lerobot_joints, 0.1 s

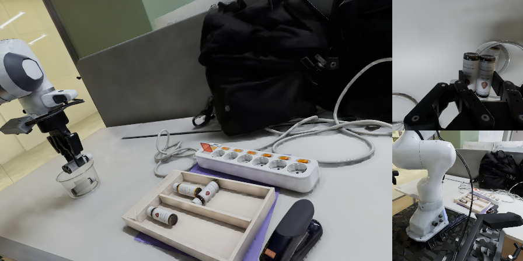R joints 33 30 3 -121 -2 152 45, 466 337 114, 0 0 -100, 14 99 0, 46. Camera 94 -331 351, 79 50 -37, 41 -86 -30
{"j1.pos": 33.3, "j2.pos": 30.3, "j3.pos": 2.9, "j4.pos": -120.8, "j5.pos": -1.5, "j6.pos": 152.0, "j7.pos": 45.4, "grip.pos": 52}

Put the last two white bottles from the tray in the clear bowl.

{"j1.pos": 34.1, "j2.pos": 31.8, "j3.pos": 3.0, "j4.pos": -117.9, "j5.pos": -1.8, "j6.pos": 150.7, "j7.pos": 46.5, "grip.pos": 6}
